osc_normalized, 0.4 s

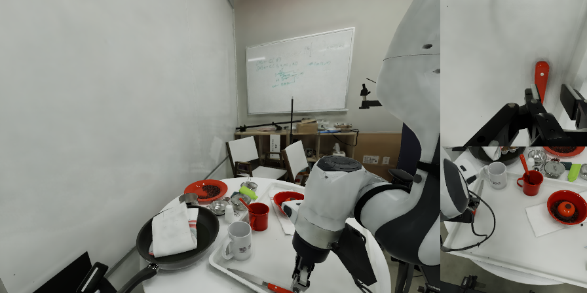R 461 176 65, 19 1 -98, -10 100 0, 31. Camera 406 559 528, 55 -80 -25, -83 -55 -7

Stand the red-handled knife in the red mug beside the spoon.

[0.019, -0.006, -0.136, 0.001, 0.000, -0.021, 0.31]
